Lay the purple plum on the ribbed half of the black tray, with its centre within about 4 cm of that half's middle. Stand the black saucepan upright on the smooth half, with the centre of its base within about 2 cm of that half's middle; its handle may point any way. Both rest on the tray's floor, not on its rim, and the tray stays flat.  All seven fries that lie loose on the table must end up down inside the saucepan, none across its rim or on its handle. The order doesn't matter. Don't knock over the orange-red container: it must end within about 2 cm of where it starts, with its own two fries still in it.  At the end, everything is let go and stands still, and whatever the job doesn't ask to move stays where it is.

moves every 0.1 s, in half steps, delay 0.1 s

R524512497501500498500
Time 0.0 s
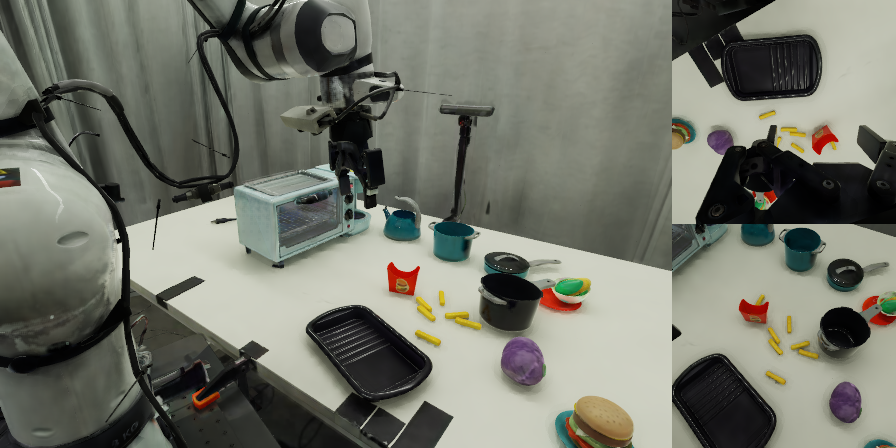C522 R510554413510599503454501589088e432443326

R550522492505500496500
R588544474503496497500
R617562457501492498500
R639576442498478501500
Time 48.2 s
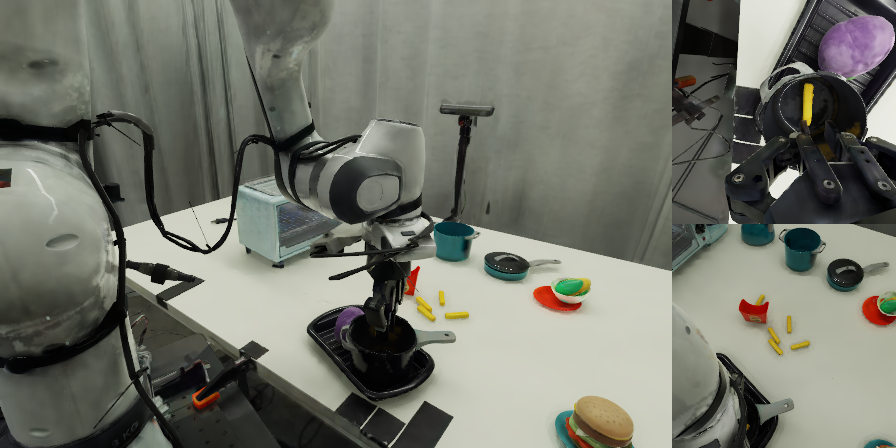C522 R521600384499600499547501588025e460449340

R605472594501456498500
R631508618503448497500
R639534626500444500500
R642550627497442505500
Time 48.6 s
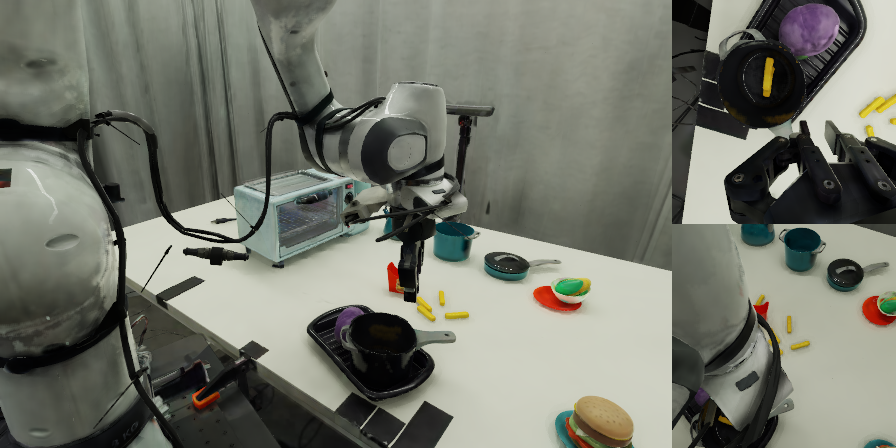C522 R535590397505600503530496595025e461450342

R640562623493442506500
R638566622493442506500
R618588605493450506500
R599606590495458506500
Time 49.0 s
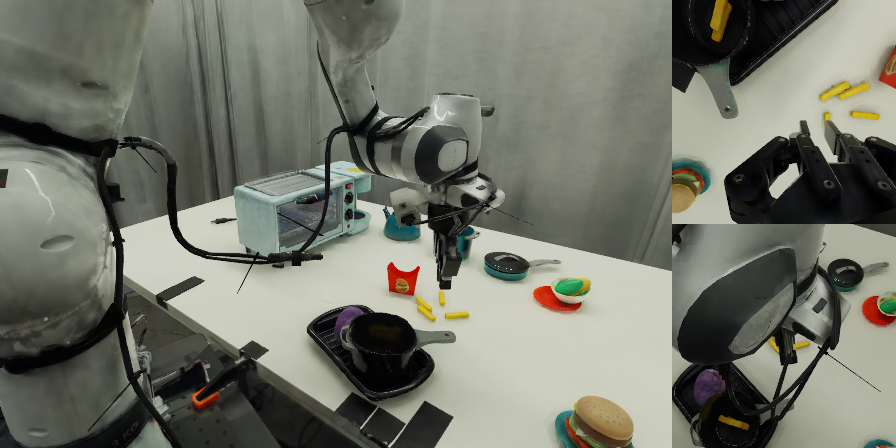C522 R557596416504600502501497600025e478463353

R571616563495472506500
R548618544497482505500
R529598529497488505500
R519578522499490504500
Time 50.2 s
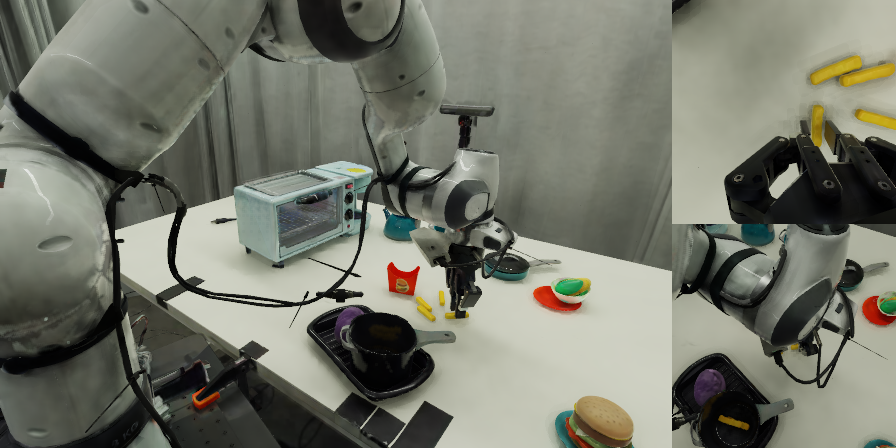C522 R565619423501600500491500600025e493482363

R499510504499494502500
R499508502
R498504501
hold
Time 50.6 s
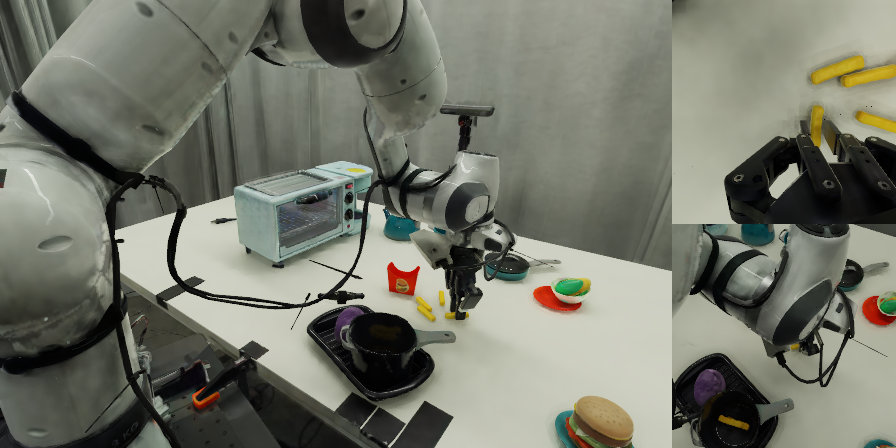C522 R565621423500600500488500599025e493483363

R496498501
R496496501
R496498501
hold
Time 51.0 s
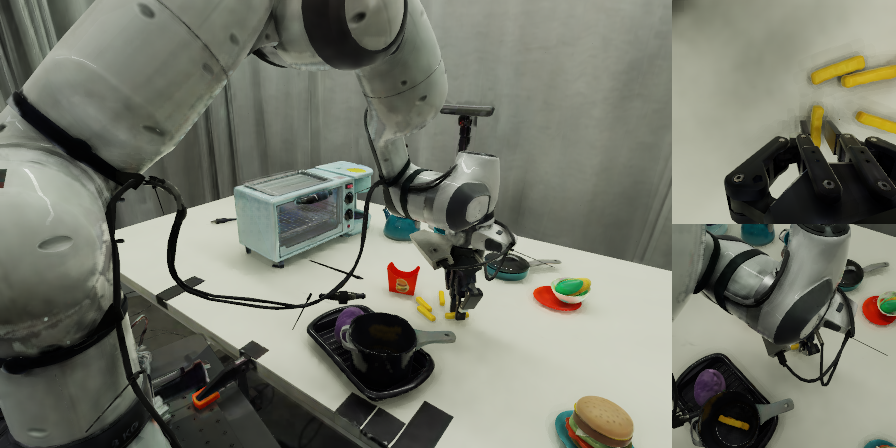C522 R565620423500600500488500599025e493483364

hold
hold
hold
R499498498500502500475
R499498498500502500475
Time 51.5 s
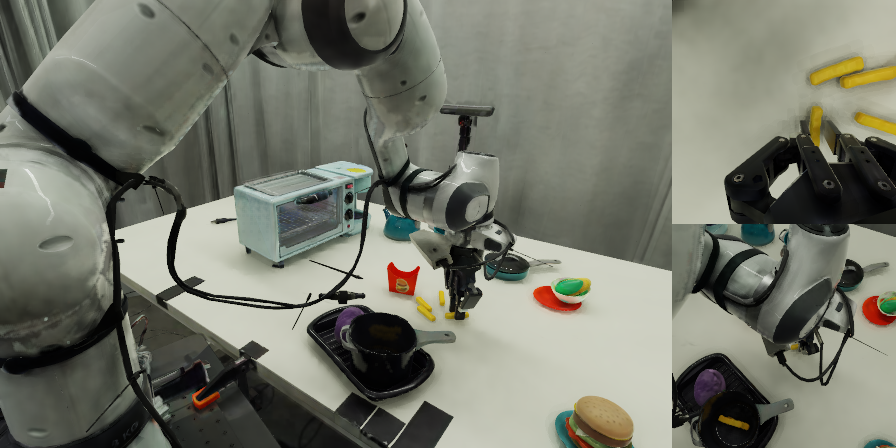C522 R565620424500600500488500599021e493483364

R499498498500502500479
R499498498500502500488
R499498498500502500489
R499498498500500500489
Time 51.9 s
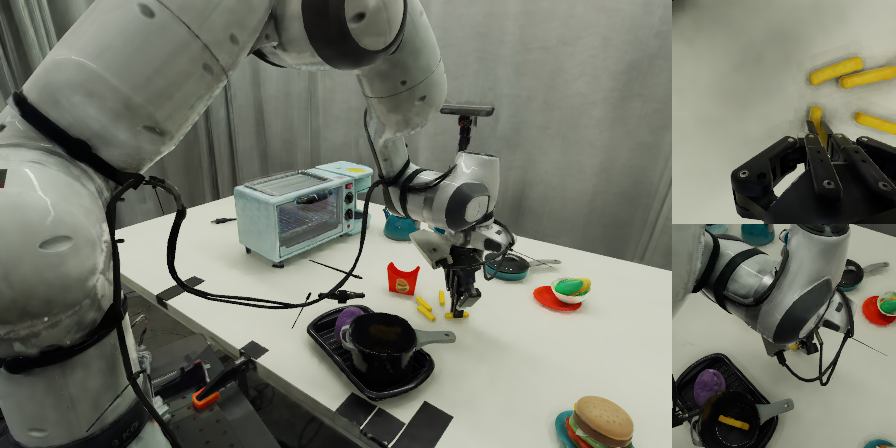C522 R565620424499600500488500599011e493483363

R486474487
R474452474497500503490
R441422449
R413400423
R385390398
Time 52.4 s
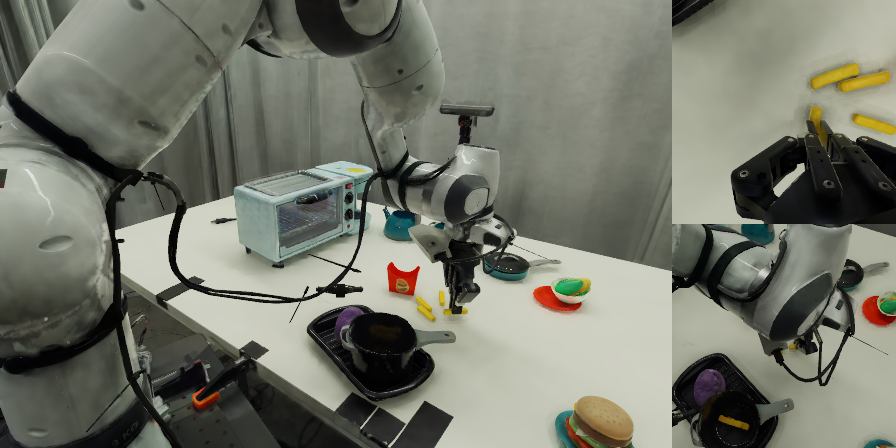C522 R562616422498600499489501599011e490478362

R365388379
R353390368
R350394367
R352400371
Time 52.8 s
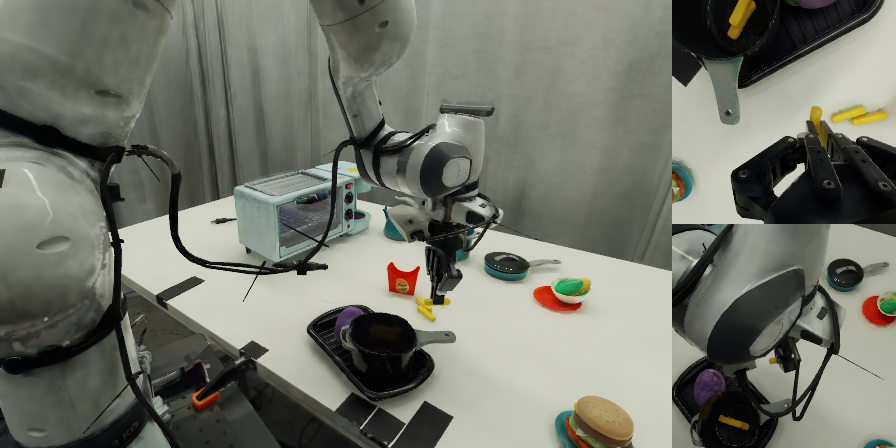C522 R544599405496600497490503599011e475460350

R355404374505496494490
R377442394507496490490
R401480412512496484490
R426538434511496486490
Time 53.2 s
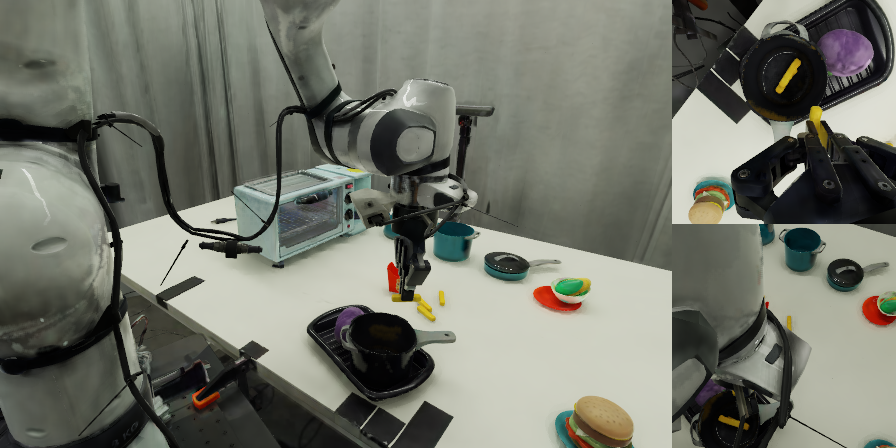C522 R527589390497600498490501599011e459448340

R446582449507496490490
R466600468504496493490
R484604482503496495490
R493592490499496498490
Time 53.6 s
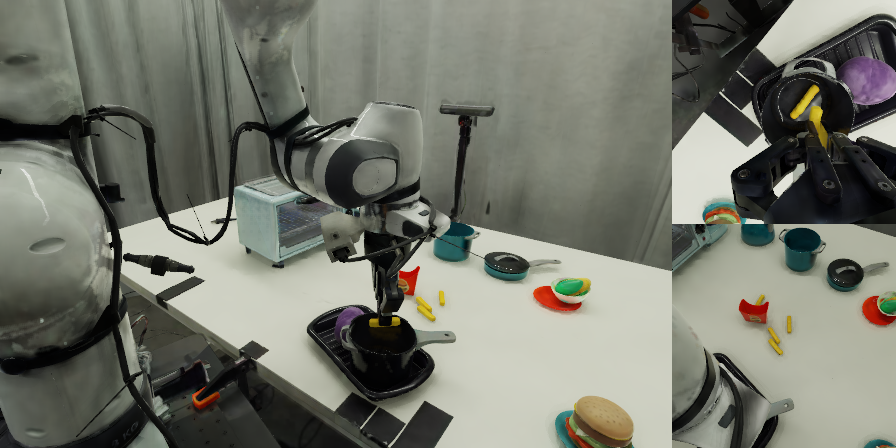C522 R519598384500600501490499600011e457447338

R495582491498496501490
R500556494
R508532500
R514514504
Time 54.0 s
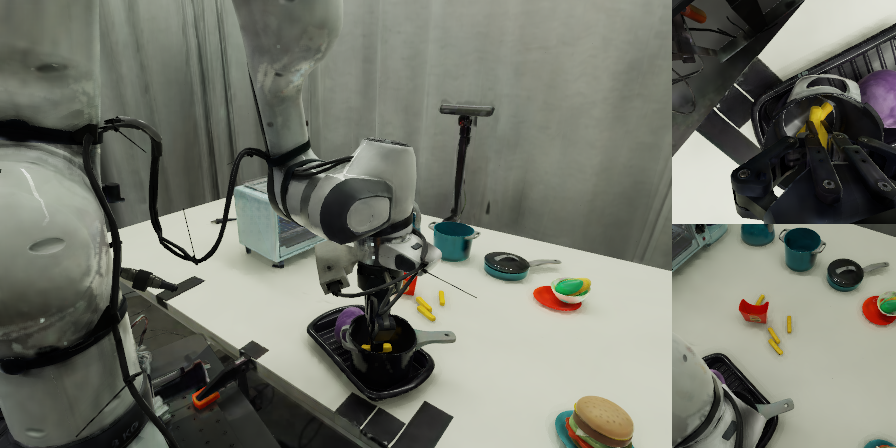C522 R516609382498600499489500599011e464451343

R516506506
R516504506503498495490
R514504504
R509504504
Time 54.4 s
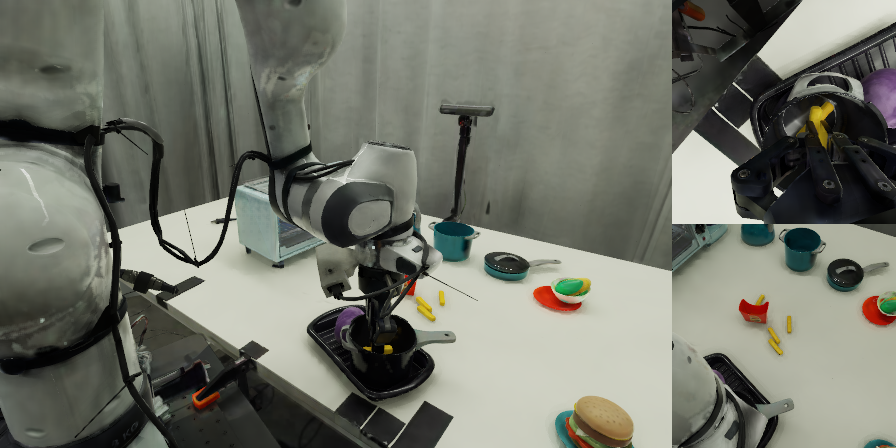C522 R517609382499600500489500599011e465451343

R504506505
R500504506
R498502507
R499500504
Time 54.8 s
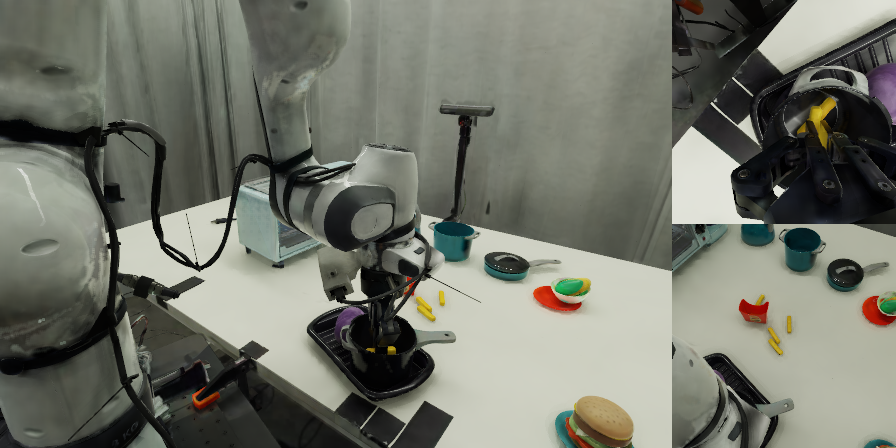C522 R518610383500600500488500599011e467452343

hold
hold
hold
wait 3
R493474496497500503514
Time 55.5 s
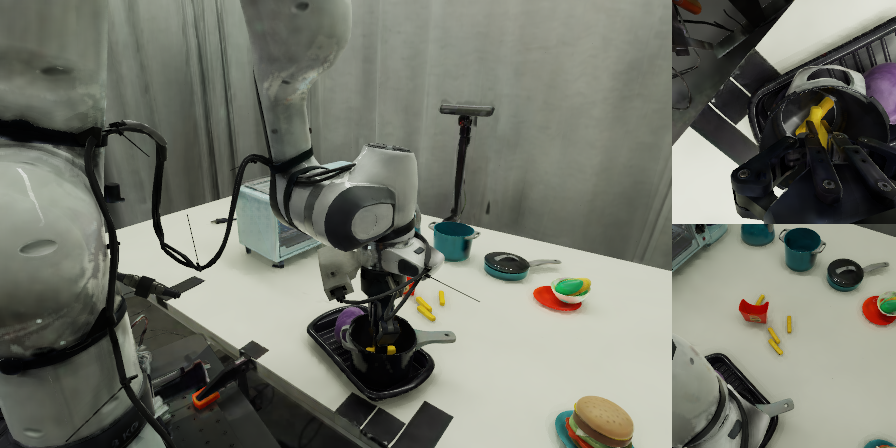C522 R518610383500600501489499599011e466452343

R488448493495500504514
R493404512495496504514
R503364530497492503505
R516368577499480502500
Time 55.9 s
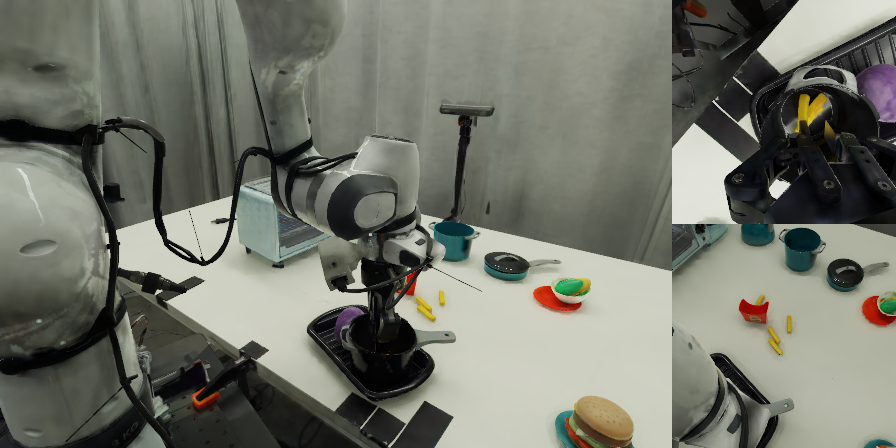C522 R519603385499600498487501599025e462450341

R527388613501468502500
R541438653504458499500
R555482680508452498500
R558514685504448501500
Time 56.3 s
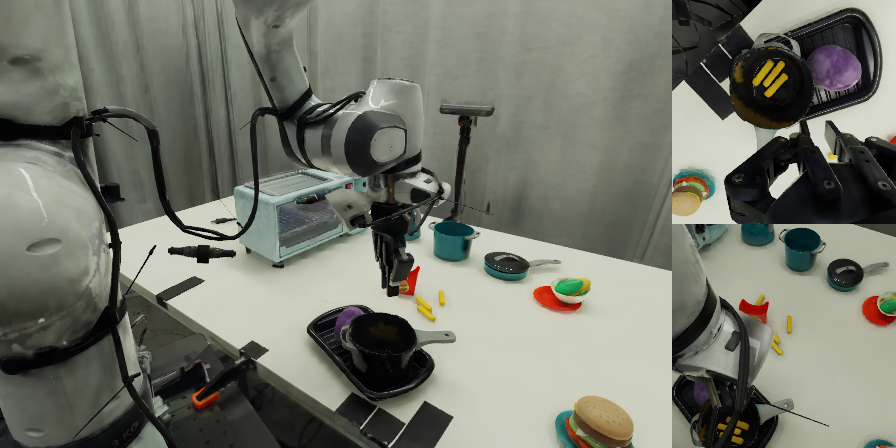C522 R525588401503600501474500597025e457448340

R560534683499446504500
R561540678495444506500
R563538678493444506500
R563534679493444506500
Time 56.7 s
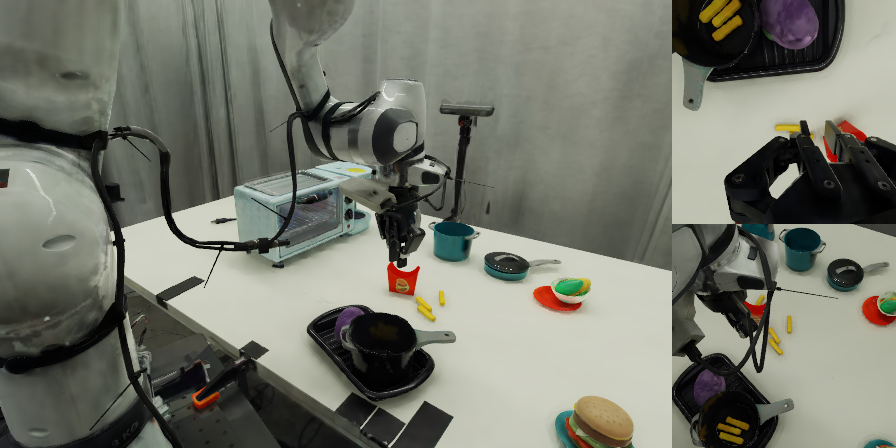C522 R533590430503600503448499585025e470457353

R562532682495444504500
R560538674495446504500
R555546665495448504500
R543578625495458504500
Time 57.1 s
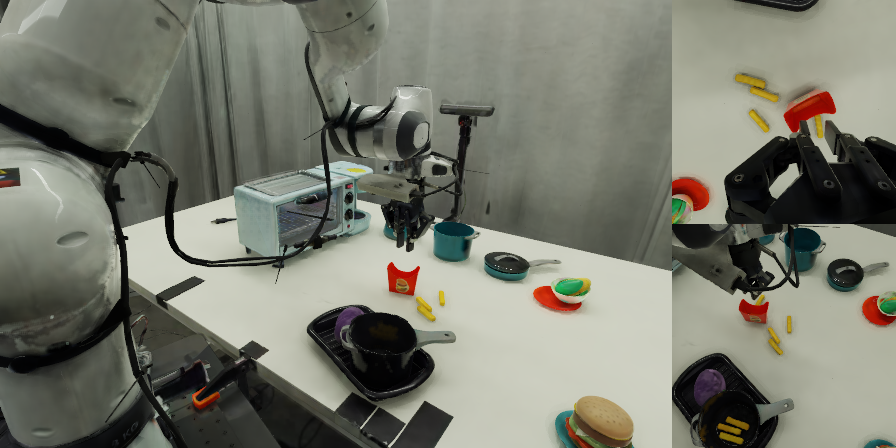C522 R540593452503600503431500572025e479469364

R533608590495466504500
R520620553497476503500
R511620530496482501500
R506594521498488501500
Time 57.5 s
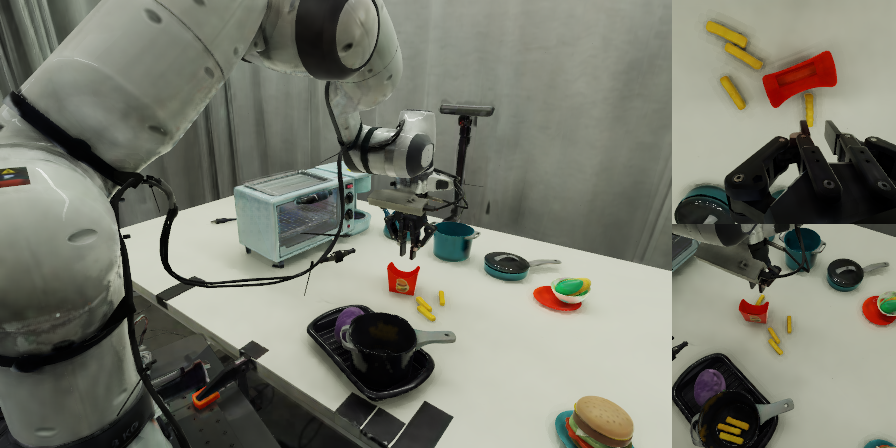C522 R544607463501600502422499563025e487485373

R506568519499490498500
R503546516498490499500
R499532511496490499500
R498518509496490499500
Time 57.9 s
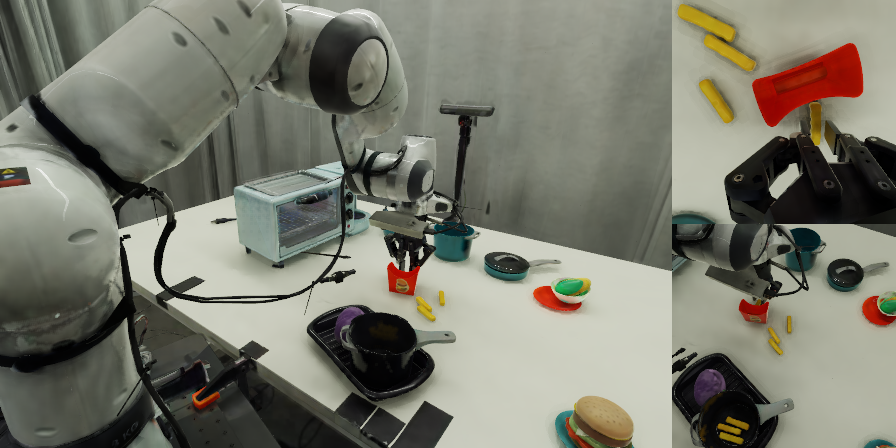C522 R544619464499600502422498562025e490493376

R500510508497490497500
R500504506497490497500
R502500506497490497500
R500500506497490497500
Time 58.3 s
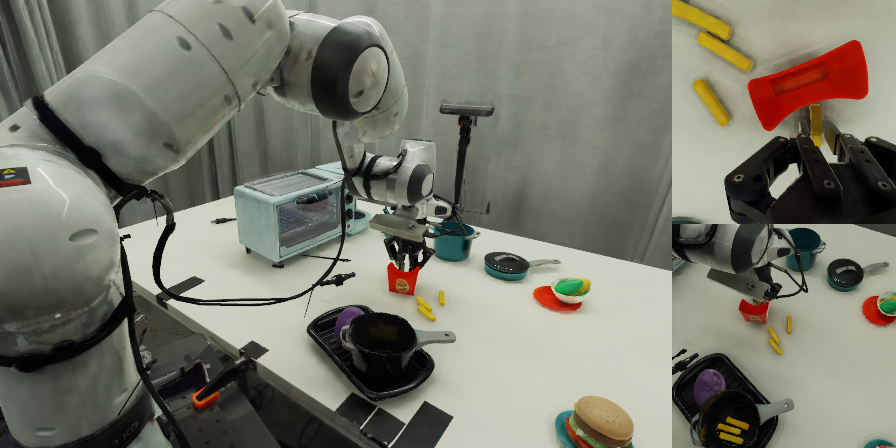C522 R544620464499600501421498562025e490495376

R500500506497490497500
R500502506498492499500
R499502504
hold
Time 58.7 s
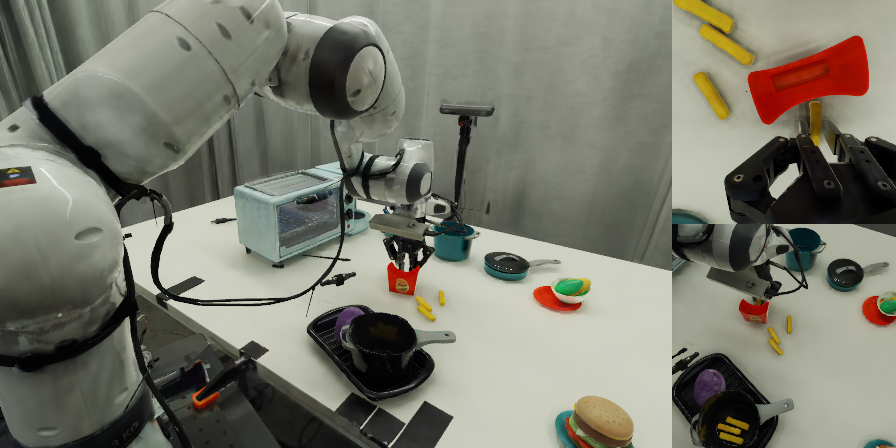C522 R544620465500600501419500559025e489495377

hold
hold
hold
R496498499
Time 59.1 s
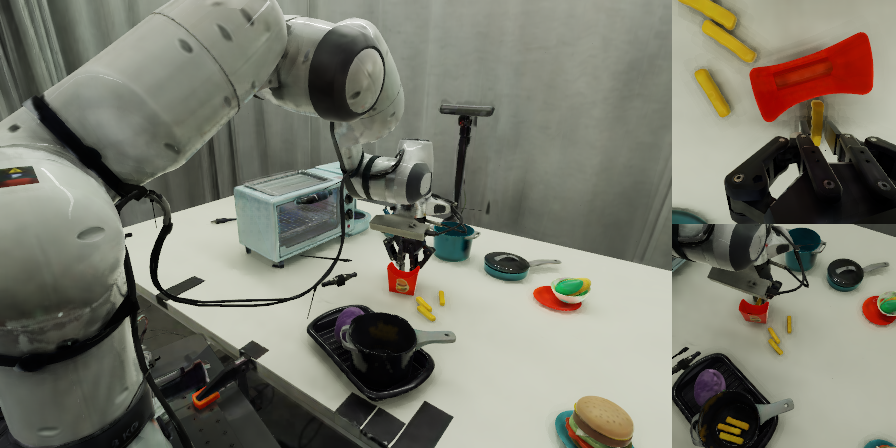C522 R545620465501600500418501558025e489495378

R494498500
R496498499
hold
hold
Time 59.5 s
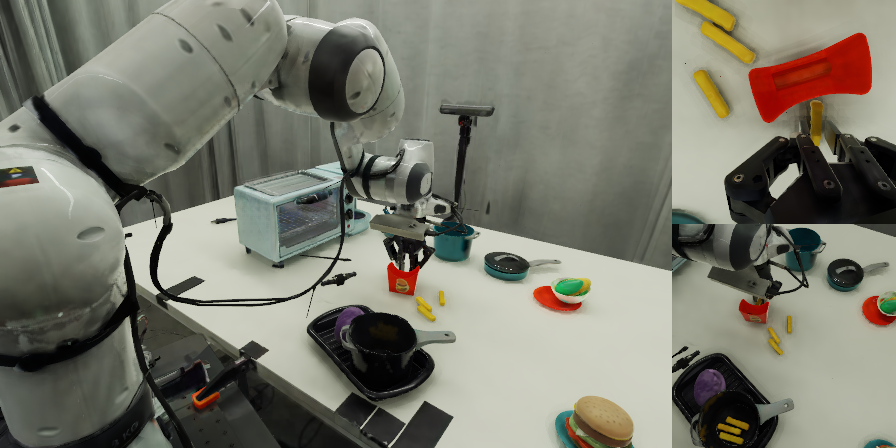C522 R545620465500600500419500558025e489495378

hold
R498500499500500500475
R498500499500500500475
R498500499500500500479
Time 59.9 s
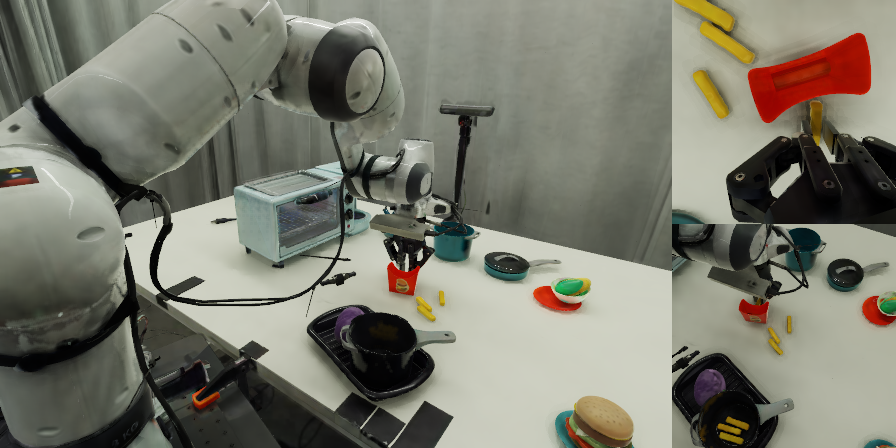C522 R544620465500600500419500558011e489495378

R498500499500500500489
R498500499500500500490
R498500499500500500490
R494472495498500501490
R491446490497500503490
R491396490
R493352492
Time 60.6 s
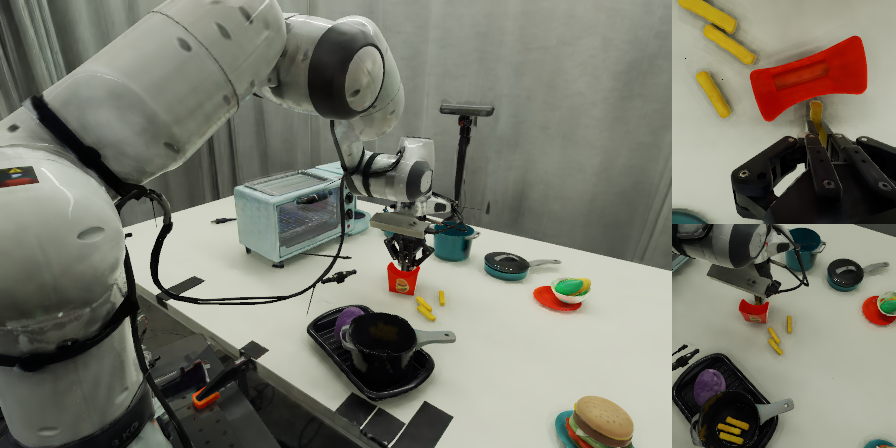C522 R544617465499600499419500559010e488492377

R485336492
R475338486
R425376472
R381412458
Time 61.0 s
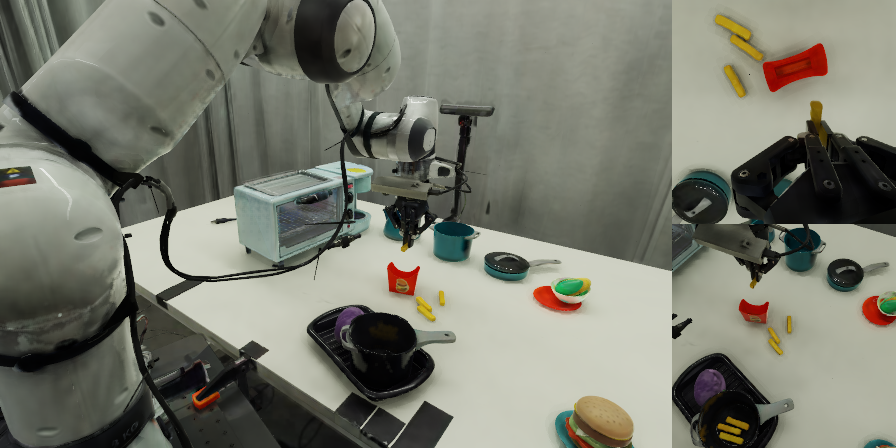C522 R543593467499600500419499558010e483481373

R371456431499500498490
R384482411503504495490
R414498371504506493490
R435504336506506492490
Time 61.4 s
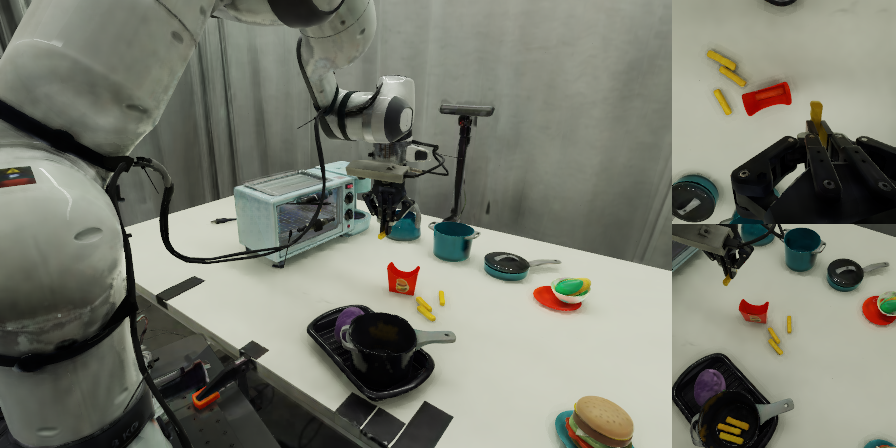C522 R526589459498600499417499556010e476468365

R450502308505508494490
R456498294505506494490
R461494290505502494490
R464492292505500494490
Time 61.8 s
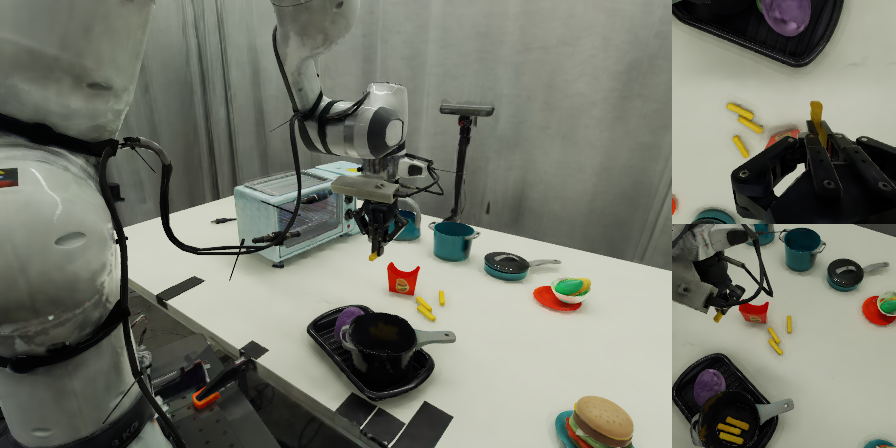C522 R522591436498600499419499558010e470458355

R471492294504500493490
R478492298504500493490
R487498312504500493490
R495502326504500491490
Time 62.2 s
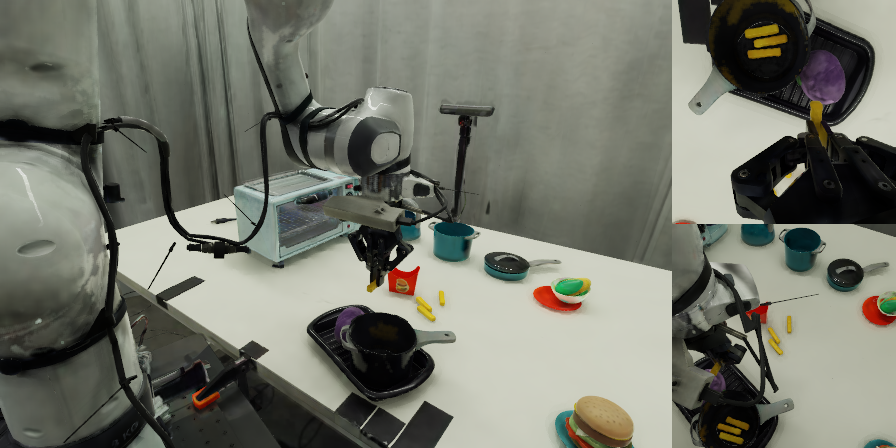C522 R519593403498600500419498559010e460449343

R501522360504500491490
R503540389504500493490
R501560433504500493490
R501576468505500494490
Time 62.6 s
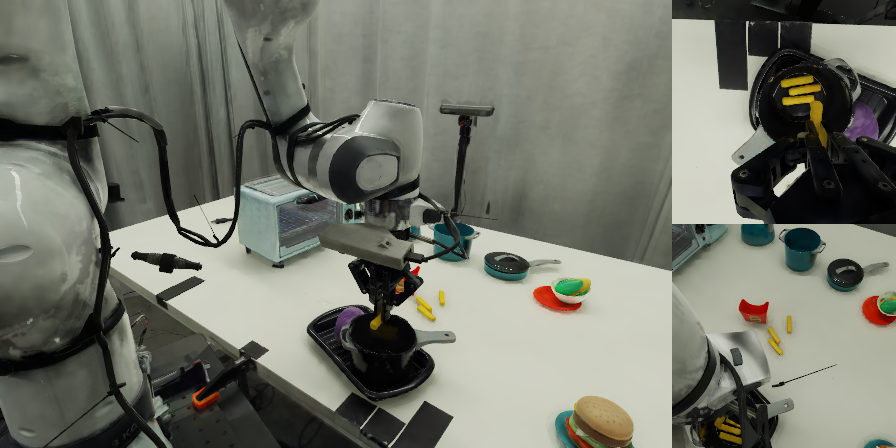C522 R519598384500600500419500559010e458448338

R496576487501498498490
R493574492498498501490
R499552496
R505530503
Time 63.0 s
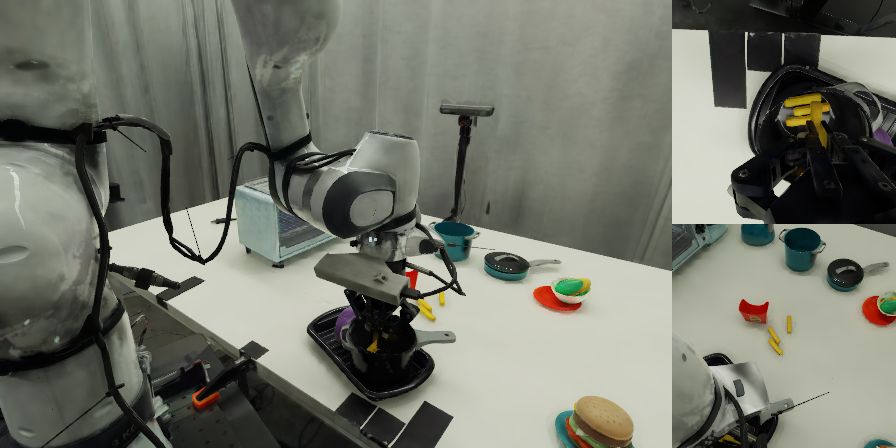C522 R517608381498600500419498558010e464450340

R511512509
R514502511502502493490
R514500511502502493490
R510502507
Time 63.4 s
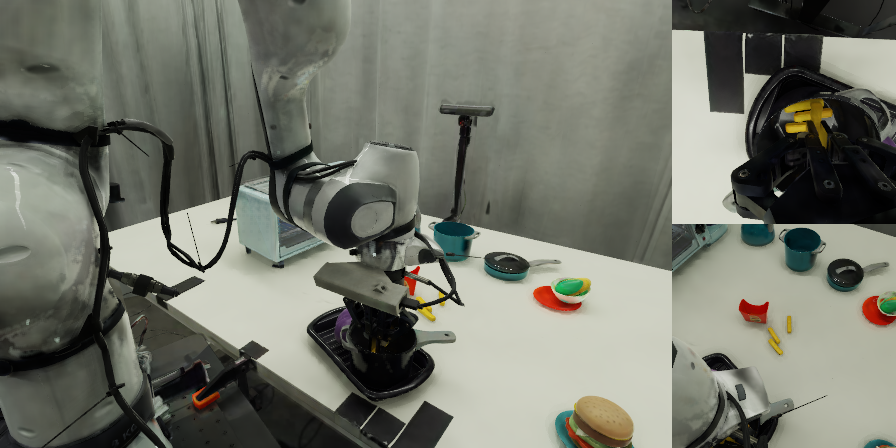C522 R517609381498600500418499558010e466451341

R505504503
R502504501
hold
hold
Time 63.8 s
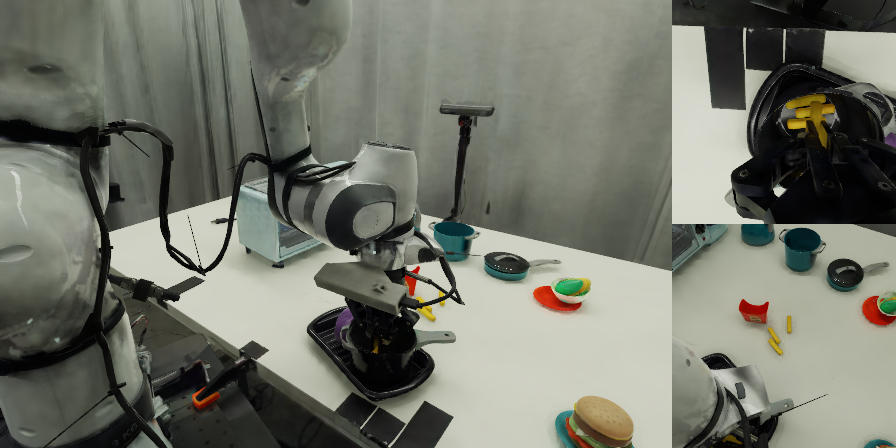C522 R518610382500600500419500559010e467451341

hold
hold
hold
R495470497499500502515
R490442495495500506515
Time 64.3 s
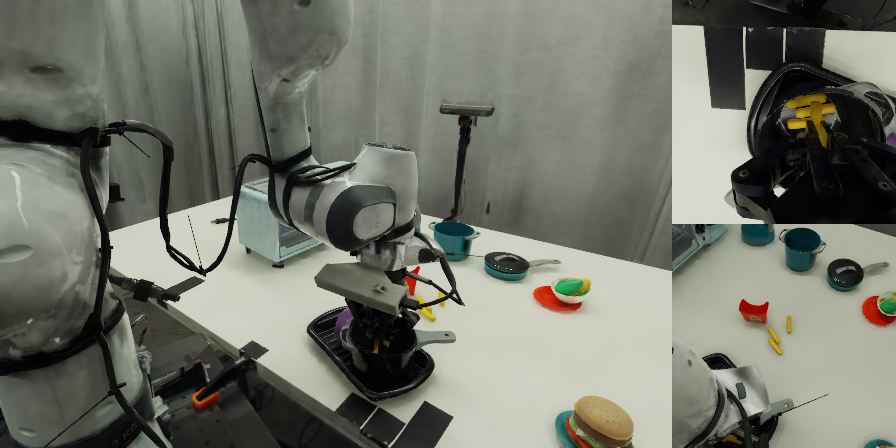C522 R518610382500600500419500559010e466451341

R503400516495488506514
R513364538497478505506
R543384590502454499500
R566420626505434496500
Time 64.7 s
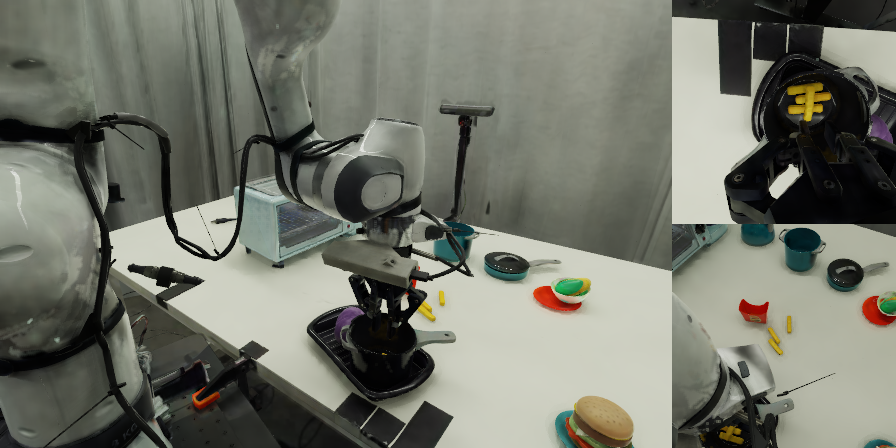C522 R521599386500600498416501554025e462449340

R579478654506420498500
R584526667502412501500
R589558670497408505500
R592574671496408507500
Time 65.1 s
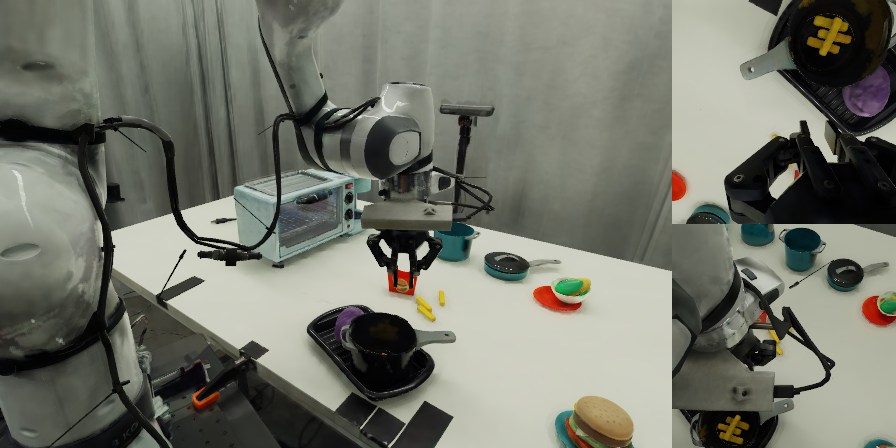C522 R533591408506600502402505519025e465452343

R589584661494414508500
R584590652496422507500
R563598617496446507500
R546604586498466507500
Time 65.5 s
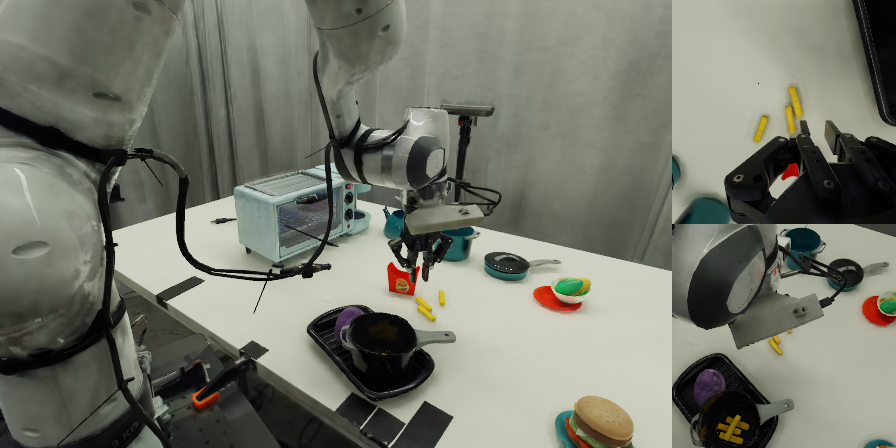C522 R546604431504600502403505476025e483468356

R528592552498480507500
R517576528500488506500
R513552517499490504500
R512534513501492502500
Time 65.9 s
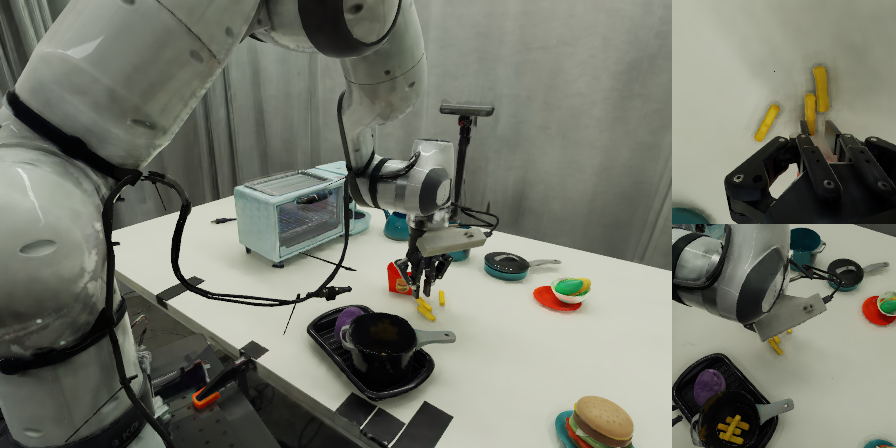C522 R548617436501600501404502470025e491479362

R507514508499492502500
R499502504499494502500
R499496504499494502500
R499492502499494502500
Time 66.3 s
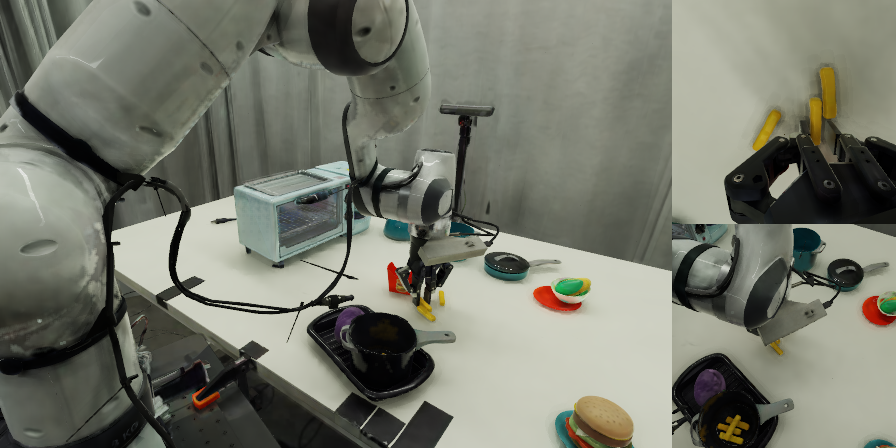C522 R548621437501600500405501470025e493483363

R499492502499494502500
R499492502499494502500
R499492502499494502500
R499492502499494502500
R499492502
R498494501
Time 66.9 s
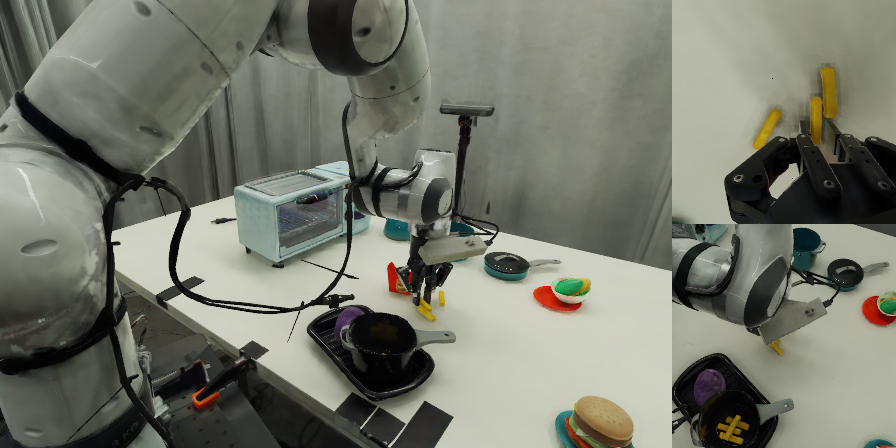C522 R549621437501600500405500468025e493483363

R496496501
R496498501
R496498501
R496498501
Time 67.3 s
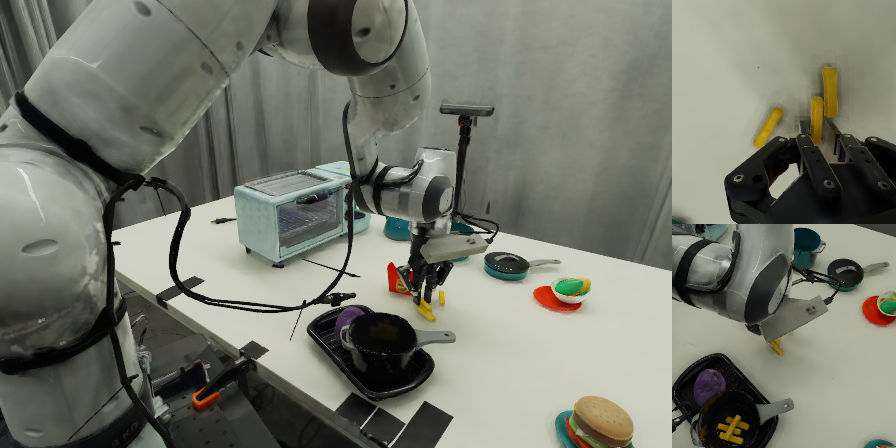C522 R549621437500600499406500467025e493483363

hold
hold
hold
hold
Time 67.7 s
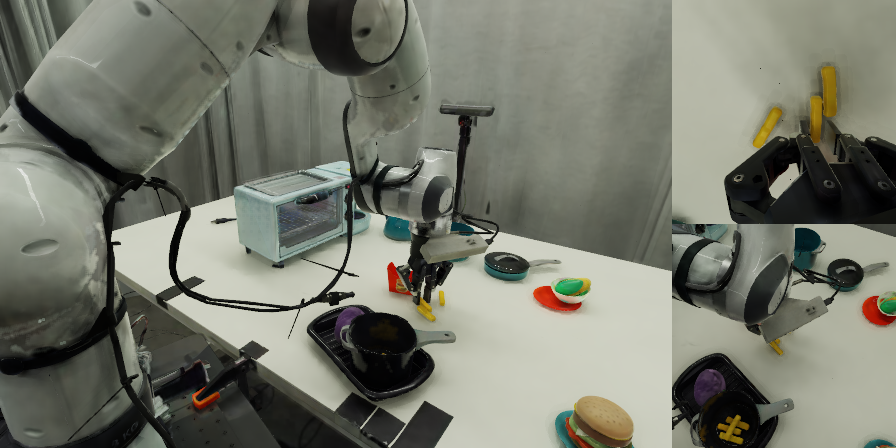C522 R548621437500600500405499467025e493483363

R498498501500500500475
R498498501500500500475
R498498501500500500479
R500498500500500500488
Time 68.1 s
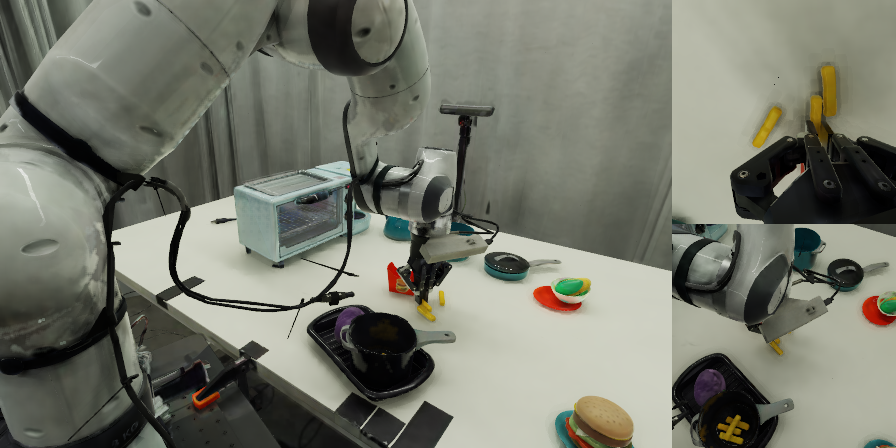C522 R548621437500600500405499467011e493482363

R499498498500500500490
R499498498500500500489
R499498498500500500489
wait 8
R494476495
R491450490497500503490
R478428467
R465416446
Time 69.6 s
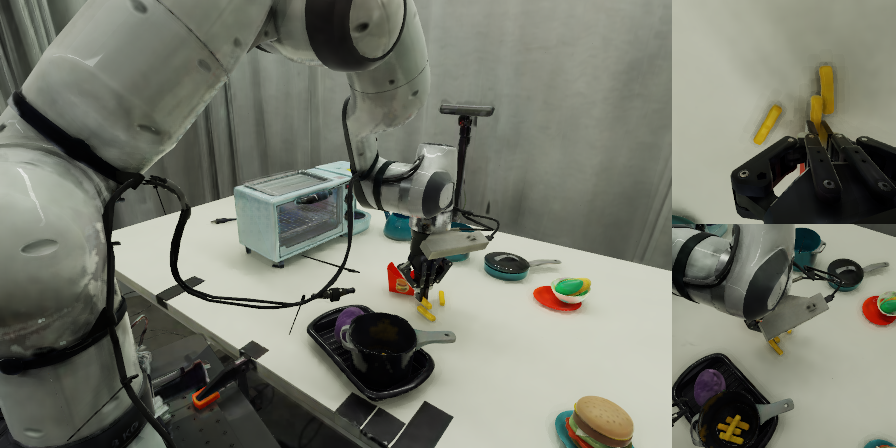C522 R548617437499600499405499467010e492480362

R445414406
R425414372
R411416347
R404416336
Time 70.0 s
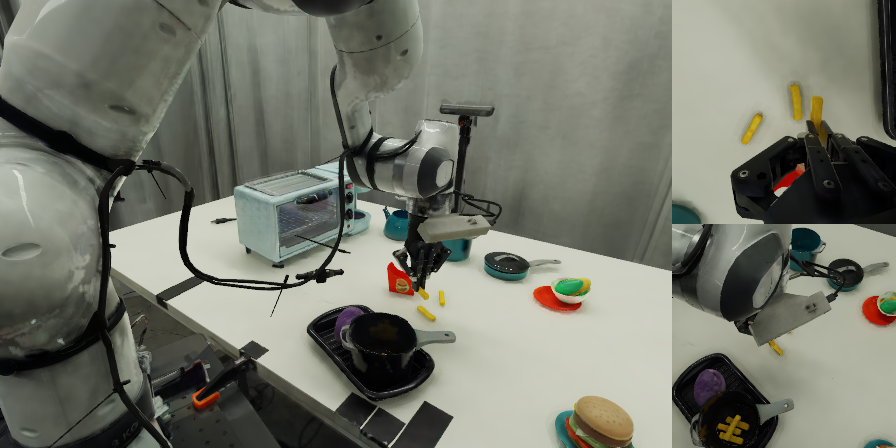C522 R542606426497600497406496467011e485468354

R402416335
R402416335
R411436347504500493490
R420454357504500491490
